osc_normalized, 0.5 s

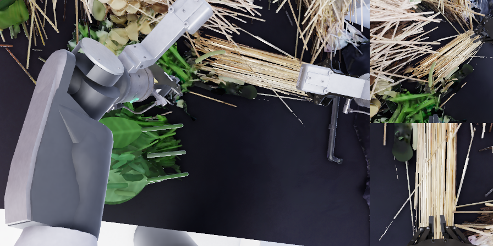R 426 -174 24, 17 24 -95, 98 0 18, 11. L 359 102 46, 20 -54 -82, -59 -73 34, 0. Camera 264 237 715, 3 -25 -97, 19 -95 25

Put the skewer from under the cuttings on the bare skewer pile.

[-0.047, 0.051, 0.190, 0.004, 0.027, -0.006, 0.67, 0.000, 0.000, 0.000, 0.000, 0.000, 0.000, 1.00]
